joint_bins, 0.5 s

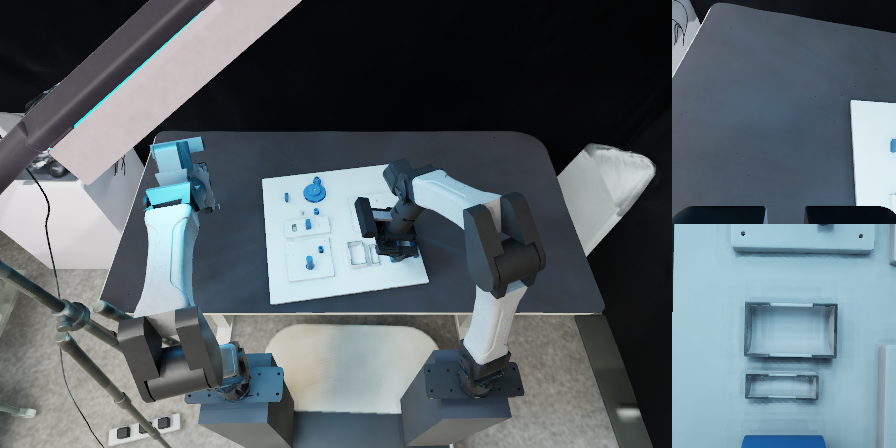R joints 20 107 73 -52 -20 -77, 313 -114 43, -5 34 -94, 99 15 0, 73. L joints 12 73 65 -36 0 0, 329 317 197, 70 15 -70, 21 -98 0, 0. Camera -194 41 917, 55 -1 -84, -2 -100 0

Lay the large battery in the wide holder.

127 122 125 129 127 128 49 128 128 128 128 128 128 0
